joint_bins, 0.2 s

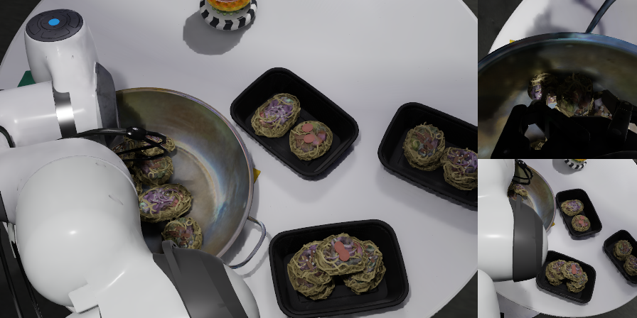R joints 0 57 -14 -72 18 122 118, 717 -102 36, -8 7 -99, 70 -71 -11, 88. Camera 141 -13 1105, 40 -25 -88, -53 -85 0

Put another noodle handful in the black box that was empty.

128 128 128 128 128 128 128 139
